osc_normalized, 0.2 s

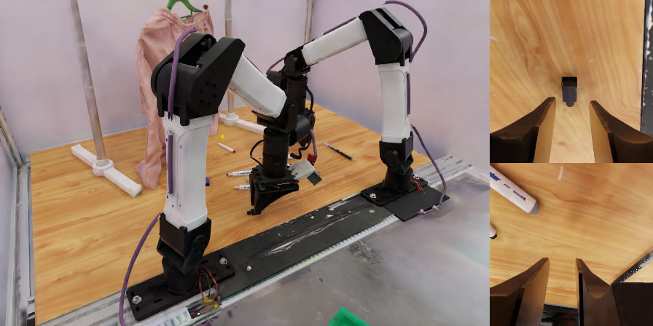R 273 -204 57, -2 0 -100, 37 -93 0, 25. L 105 66 30, 0 0 -100, -96 27 0, 31. Camera -422 409 532, 74 -43 -52, -50 -86 0

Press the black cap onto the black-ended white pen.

[-0.012, 0.136, 0.011, 0.000, -0.004, 0.099, 0.40, -0.004, 0.001, -0.017, 0.000, 0.000, 0.000, 0.27]
